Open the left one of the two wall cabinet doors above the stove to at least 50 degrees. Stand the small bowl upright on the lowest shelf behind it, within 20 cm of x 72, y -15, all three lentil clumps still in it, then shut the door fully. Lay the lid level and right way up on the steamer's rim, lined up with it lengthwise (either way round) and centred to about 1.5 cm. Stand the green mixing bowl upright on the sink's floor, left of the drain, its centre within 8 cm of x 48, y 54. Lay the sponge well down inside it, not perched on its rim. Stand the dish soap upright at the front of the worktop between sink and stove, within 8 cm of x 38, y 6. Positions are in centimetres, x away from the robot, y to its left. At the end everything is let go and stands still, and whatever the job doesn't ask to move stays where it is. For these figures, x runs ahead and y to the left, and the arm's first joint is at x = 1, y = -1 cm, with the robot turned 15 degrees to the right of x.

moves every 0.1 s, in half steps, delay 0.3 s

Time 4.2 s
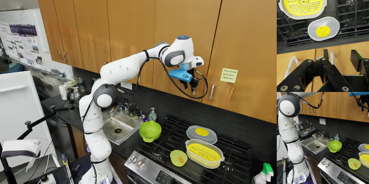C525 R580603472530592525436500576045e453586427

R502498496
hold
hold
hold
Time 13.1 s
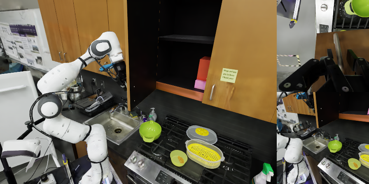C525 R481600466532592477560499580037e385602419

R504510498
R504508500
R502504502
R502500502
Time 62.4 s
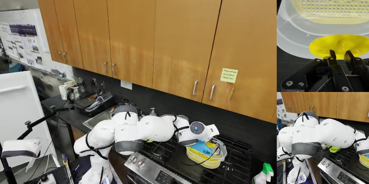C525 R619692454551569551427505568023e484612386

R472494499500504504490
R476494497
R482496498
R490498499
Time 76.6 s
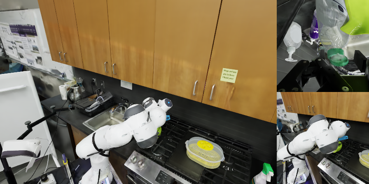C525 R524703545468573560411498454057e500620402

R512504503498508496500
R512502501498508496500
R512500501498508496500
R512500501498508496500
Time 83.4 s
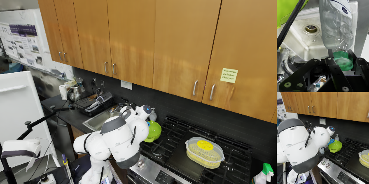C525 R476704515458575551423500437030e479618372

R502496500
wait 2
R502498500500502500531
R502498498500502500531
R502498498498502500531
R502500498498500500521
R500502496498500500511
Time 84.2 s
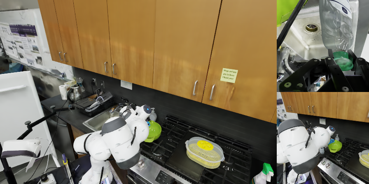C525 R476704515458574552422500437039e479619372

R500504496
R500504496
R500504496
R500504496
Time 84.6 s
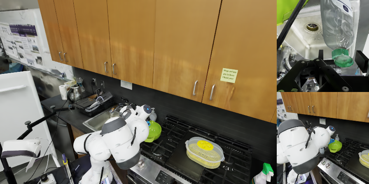C525 R476703516458574553422501437061e479619372

R500504496
R500504496
R500504496
R500504496
R500504496
R500502496
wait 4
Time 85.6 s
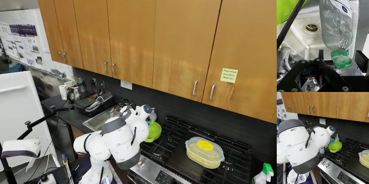C525 R476704515458574552422500437060e479619372

hold
R504474497
R507450491
R511424495500506502500
R510406501500510502500
R503416525500518502500
R495430544498526502500
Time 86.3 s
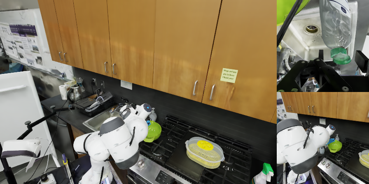C525 R478700514459576550422500437060e476618371

R486458567494534501500
R484478585492540499500
R482496599488544497500
R481508606487546494500
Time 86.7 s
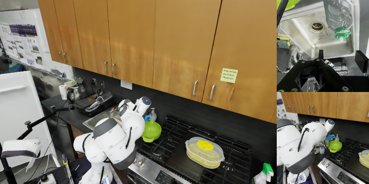C525 R478688518466577553415499447060e472615372

R483514609485546492500
R491514610485548492500
R496512612487548492460
R498510613489548491460
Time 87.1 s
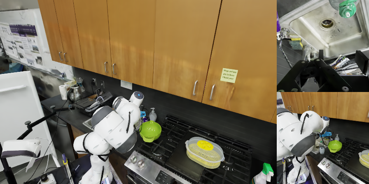C525 R475686530478581555406497466060e469604384

R498510613491546491460
R496510612495544493460
R498512615497544494466
R498510615499544494476
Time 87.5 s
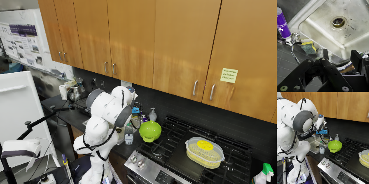C525 R472687543493585552401498489035e461591403

R498510615499542494486
R500510613501542494500
R502512613503542494500
R502514613505540495500
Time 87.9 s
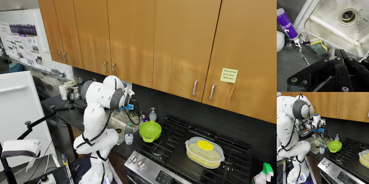C525 R470689557505587549401500511000e451586422

R502514613507540495500
R500514613509538495500
R500514613509538495500
R499512609509534495500
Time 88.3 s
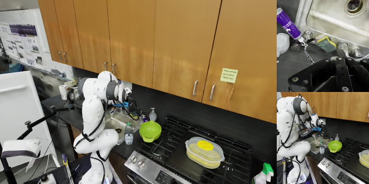C525 R468691571516587546405500531000e443586439

R498506586507526495500
R495504576505522495500
R494500566504520497500
R495496558502518496500
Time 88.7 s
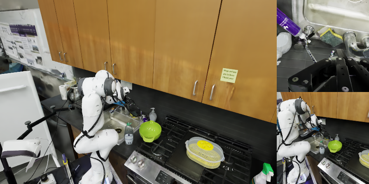C525 R467694584525586545412500548000e437589452

R498494552502514496500
R497492540502510496500
R498492534502508496500
R496492530502508498500
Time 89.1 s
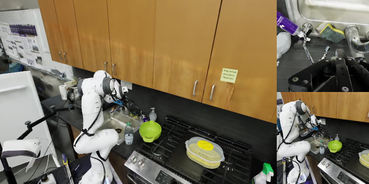C525 R467696591529585543417500556000e433592460

R494492530502508498500
R494492530504508498500
R492494531504508498500
R493494527502506498500
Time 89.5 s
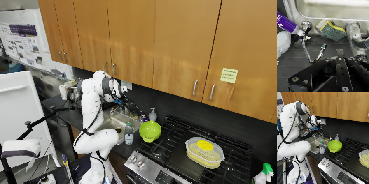C525 R467696595532585542419501559000e432594463

R495492522
R496490516
R497488512
R495488509
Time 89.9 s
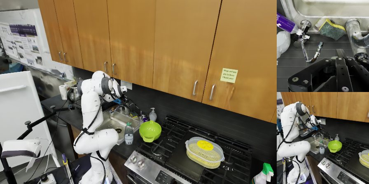C525 R466697597533585542421501562000e430596465

R495488507
R493490507
R496494503
hold
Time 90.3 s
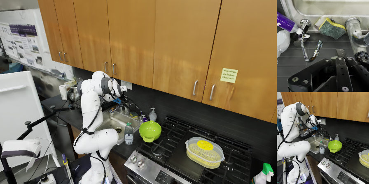C525 R466696598534584542422501562000e430596466

hold
hold
hold
hold
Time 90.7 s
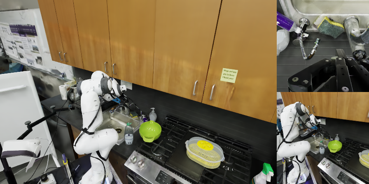C525 R466695599534584542422500562000e429596466

hold
R511510505
R523520511
R540534521
R557544529
R563548532
R565550532
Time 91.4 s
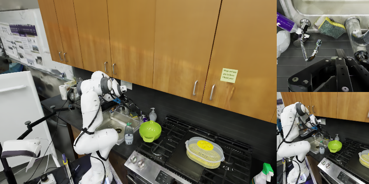C525 R468698599534585541423501563000e429597468

R554540517504496498500
R546530502506496501500
R535516478506494501500
R527506459504494500500
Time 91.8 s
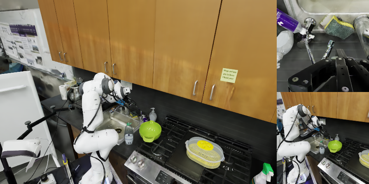C525 R477705601535585540423502564000e430601473

R527502441504492502500
R529498427502492502500
R536498420502492502500
R538496420502492502500
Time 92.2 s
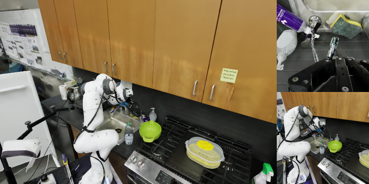C525 R483707599535584541423502564000e432601474

R541496424504490502500
R545494431504490502500
R550492438504490500500
R547492447504490500500
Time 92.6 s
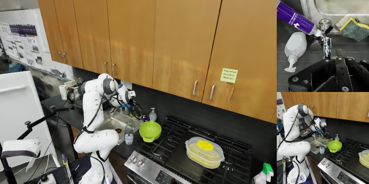C525 R489708590535584541423502563000e435599470

R529492461504490502500
R522492470504492502500
R519490478504492502500
R517488480506492503500
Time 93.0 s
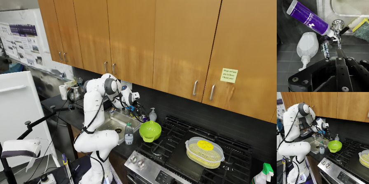C525 R499708583535584541421502562000e438597467

R516488482506492503500
R510488485506494503500
R508488487506494503500
R506488487506494503500
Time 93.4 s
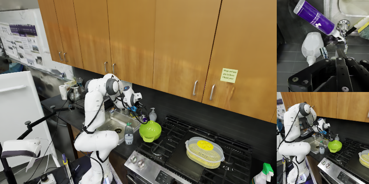C525 R503708581534585541421502561000e441596467

R508488487504494500500
R512488487504494500500
R507488489506494501500e521490478
R503486492506494501500
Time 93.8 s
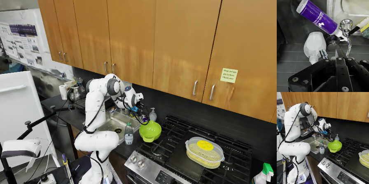C525 R505708581533585541420502560000e443596466

R499486494506494501500
R497484494504494498500
R495484493504494498500
R495484493504494498500
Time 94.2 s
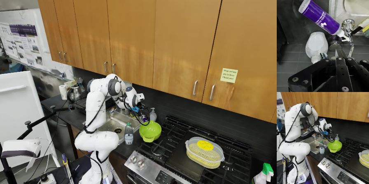C525 R507709580532585541420501561000e444596466

R495488491
R497492492
R497496492
R498500496
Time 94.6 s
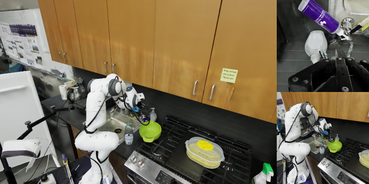C525 R506707580532584543419501559000e445596465

hold
hold
hold
hold
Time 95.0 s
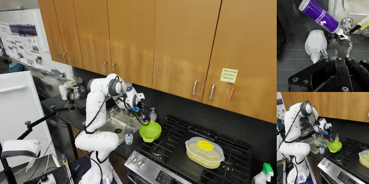C525 R506706579532584544419500558000e445595463

hold
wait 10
R502498504
hold
hold
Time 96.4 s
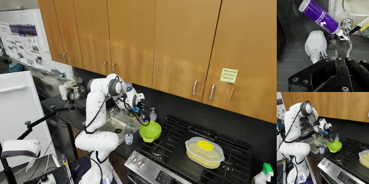C525 R506707579532584544419500558000e445595464

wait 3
R484504498496496500500
R468506498494490499500
R446510499488482497500
R426514499484476496500
R417524502478470495540
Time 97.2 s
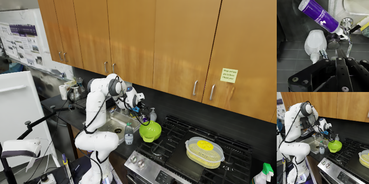C525 R505707580532584544418501557000e445595464

R417528506476466495540
R429534518473460491540
R442538529473456489540
R454544543471454488540
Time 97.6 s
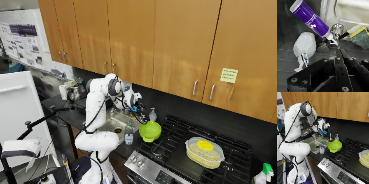C525 R494710582527586542411506545014e444596465

R462552550471454488540
R465554556471454488540
R464556560471454488533
R472554565473456489523
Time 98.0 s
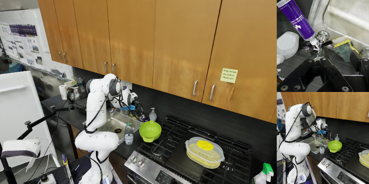C525 R485715587523590537404516522053e443598469

R480552568473456491513
R495552574475458493500
R506550579474460495500
R516550583474462497500
